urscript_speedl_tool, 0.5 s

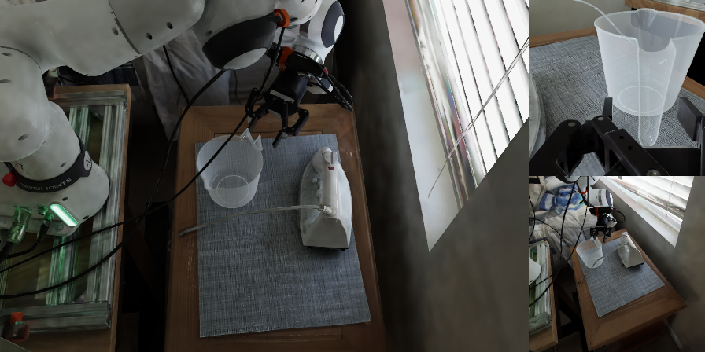R -6 962 642, -47 26 -85, -88 -1 48, 62. Camera 1036, 0 87 49, 100 0 0

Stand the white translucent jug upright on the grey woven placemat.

speedl(in_tool([0.088, -0.001, -0.118, 0.00, 0.00, 0.00]), a=5)
rq_move(72)
